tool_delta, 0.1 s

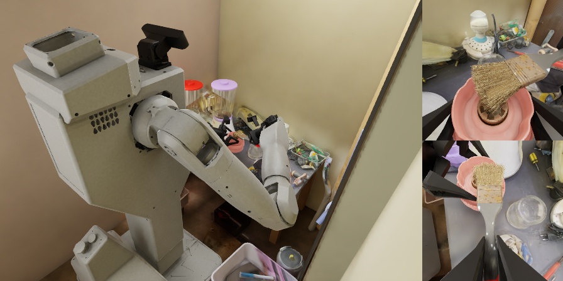R 211 785 1144, -32 79 53, 85 -1 53, 15. L 128 825 1234, 90 38 19, 21 -1 -98, 83. Camera 964, 0 56 83, 100 0 0

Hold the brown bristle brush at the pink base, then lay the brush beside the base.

R487498488500498501485 L491500504500501500459
